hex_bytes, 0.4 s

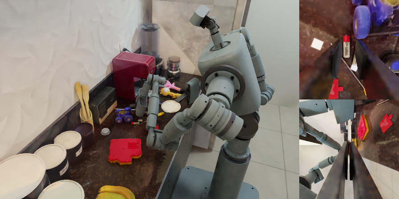R 167 788 1138, -73 8 -68, 5 100 6, 2. L -86 903 1115, -28 96 8, -4 -9 99, 23. Camera 948, 0 56 83, 100 0 0

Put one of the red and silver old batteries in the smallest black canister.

800800800800800800FFF7DE7ED891800800800C20
